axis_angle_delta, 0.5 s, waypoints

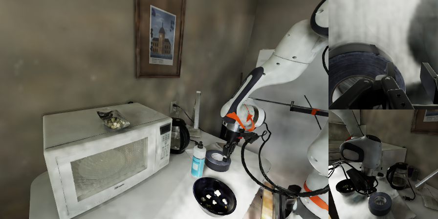R 311 -187 103, 3 17 -99, 10 98 17, 36. Camera 190 538 573, 59 -75 -30, -77 -64 5

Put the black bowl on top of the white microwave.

position: -2.8 10.3 -0.4; rotation: 1.00 -0.02 -0.03 10.0; gripper: 3.6
